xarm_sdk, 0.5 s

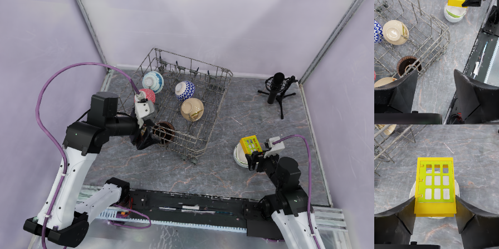R 204 -229 135, 87 34 -35, 34 -94 -4, 63. L 171 157 314, 38 -79 -48, -90 -43 0, 65. Camera -161 27 940, 51 4 -86, 9 -100 1
right.set_servo_cartesian([204.1, -229.3, 134.7, -172.9, -69.3, 13.5])
right.set_gripper_position(623)
left.set_servo_cartesian([171.0, 157.4, 314.4, 179.7, -61.1, -64.3])
left.set_gripper_position(643)

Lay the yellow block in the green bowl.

right.set_servo_cartesian([202.9, -228.7, 108.9, -173.1, -70.1, 13.8])
right.set_gripper_position(497)
left.set_servo_cartesian([170.9, 157.4, 314.4, 179.9, -61.2, -64.4])
left.set_gripper_position(651)
